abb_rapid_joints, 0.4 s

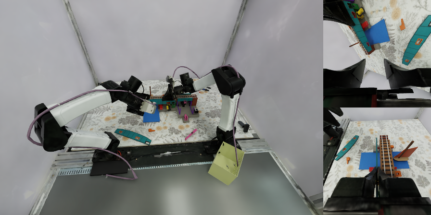R joints 24 106 59 13 -61 -30, 330 2 118, 1 96 -27, 100 -1 -1, 5. L joints -47 54 51 -50 -2 74, 202 150 183, 43 -41 -80, -73 37 -58, 62. Camera -381 67 707, 73 -6 -69, -8 -100 0
T_ROB_R: MoveAbsJ [24.0,106.1,58.5,12.5,-60.7,-30.4], vmax, fine, tool0;
T_ROB_R: g_MoveTo 4.8;
T_ROB_L: MoveAbsJ [-46.7,54.3,50.7,-50.2,-1.6,74.1], vmax, fine, tool0;
T_ROB_L: g_MoveTo 62.3;

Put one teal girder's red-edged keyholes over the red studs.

T_ROB_R: MoveAbsJ [23.7,106.5,59.3,12.2,-61.0,-30.8], vmax, fine, tool0;
T_ROB_R: g_MoveTo 0.0;
T_ROB_L: MoveAbsJ [-46.5,54.3,50.9,-50.2,-1.4,74.0], vmax, fine, tool0;
T_ROB_L: g_MoveTo 63.3;
